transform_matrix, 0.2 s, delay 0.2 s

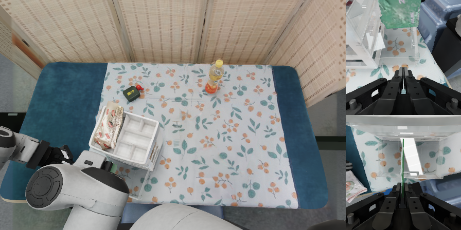R 249 218 192, 6 5 -100, -33 -94 -7, 5. L 332 355 117, -24 -66 -71, -94 35 0, 2. Camera 203 -28 869, 40 -1 -92, -5 -100 -1
right matrix: 0.941 -0.334 0.055 0.249 -0.337 -0.940 0.054 0.218 0.034 -0.070 -0.997 0.192; gripper: 0.005
left matrix: -0.249 -0.938 -0.243 0.332 -0.666 0.348 -0.660 0.355 0.703 -0.002 -0.711 0.117; gripper: 0.002

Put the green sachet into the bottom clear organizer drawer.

right matrix: 0.935 -0.350 0.063 0.255 -0.354 -0.933 0.068 0.230 0.035 -0.086 -0.996 0.192; gripper: 0.000
left matrix: -0.249 -0.937 -0.243 0.332 -0.666 0.348 -0.659 0.355 0.703 -0.002 -0.711 0.116; gripper: 0.000
